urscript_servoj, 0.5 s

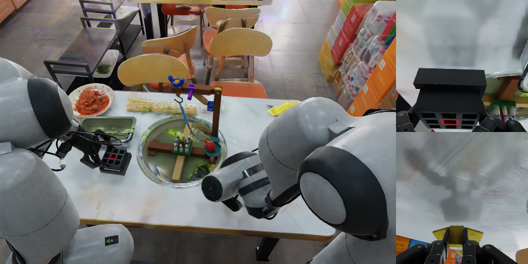R joints 39 3 -6 -157 -88 138 -29, 396 -162 75, 56 -42 -71, 61 79 1, 21. L joints 18 11 12 -134 -37 114 -30, 406 376 109, -4 -62 -78, 100 -7 0, 79. Camera -120 -2 952, 63 5 -78, 8 -100 0
servoj([0.6795, 0.0503, -0.1080, -2.7397, -1.5369, 2.4123, -0.4997]) # right
rq_move(196) # right
servoj([0.3132, 0.1902, 0.2106, -2.3448, -0.6502, 1.9973, -0.5307]) # left
rq_move(31) # left

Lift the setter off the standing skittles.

servoj([0.5935, 0.0958, -0.1943, -2.6284, -1.4340, 2.4223, -0.6336]) # right
rq_move(255) # right
servoj([0.3225, 0.2736, 0.2019, -2.3545, -0.6983, 2.0545, -0.4335]) # left
rq_move(145) # left
